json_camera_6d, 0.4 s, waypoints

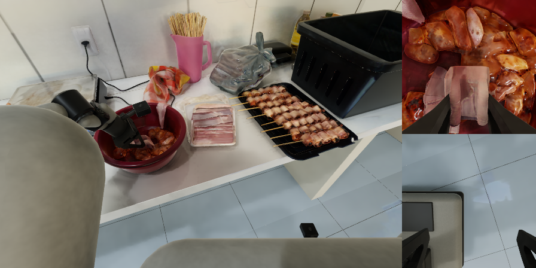R 351 431 682, 2 46 89, 100 -1 -2, 89. L -201 24 651, 41 45 80, 52 61 -60, 35. Base. Camera 541, -1 -70 -71
{"right": {"position": [0.351, 0.431, 0.682], "rotation": [-0.002, -0.886, 0.464, 1.000, -0.011, -0.017], "gripper": 0.089}, "left": {"position": [-0.201, 0.024, 0.651], "rotation": [0.753, -0.658, -0.017, 0.517, 0.606, -0.605], "gripper": 0.035}, "base": [0.000, 0.000, 0.000]}

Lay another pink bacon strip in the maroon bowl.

{"right": {"position": [0.351, 0.431, 0.682], "rotation": [0.004, -0.884, 0.468, 1.000, -0.006, -0.020], "gripper": 0.089}, "left": {"position": [-0.203, 0.027, 0.651], "rotation": [0.755, -0.656, -0.008, 0.518, 0.604, -0.606], "gripper": 0.030}, "base": [0.000, 0.000, 0.000]}
